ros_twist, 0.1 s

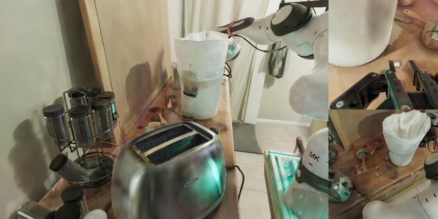R 429 -458 42, 30 74 -60, 92 -38 -1, 25. Camera 272 532 426, 28 -86 -43, -95 -30 -2

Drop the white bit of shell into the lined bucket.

twist: {linear: {x: 0.018, y: 0.038, z: -0.028}, angular: {x: -0.04, y: 0.05, z: -0.01}}
gripper: {position: 0.025}
